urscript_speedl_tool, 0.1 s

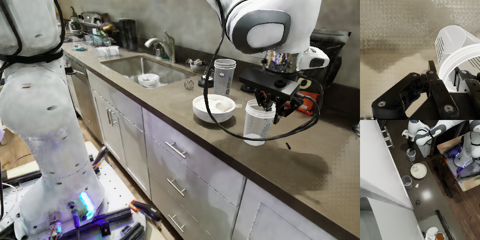R 280 301 513, 14 98 15, -63 -3 78, 25. Camera 411, 0 52 86, 100 0 0

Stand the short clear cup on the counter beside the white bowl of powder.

speedl(in_tool([-0.005, 0.004, -0.080, 0.00, 0.00, 0.00]), a=5)
rq_move(135)
